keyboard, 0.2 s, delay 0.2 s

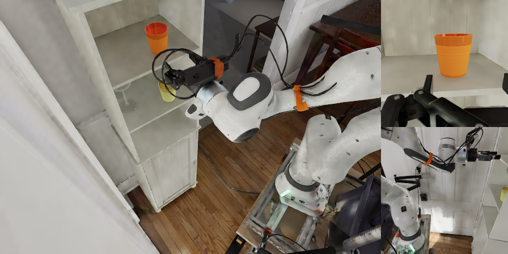R -42 480 616, -55 -3 84, 84 1 55, 88. Camera 1385, 0 81 59, 100 0 0

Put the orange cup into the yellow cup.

> a7 r3 w12
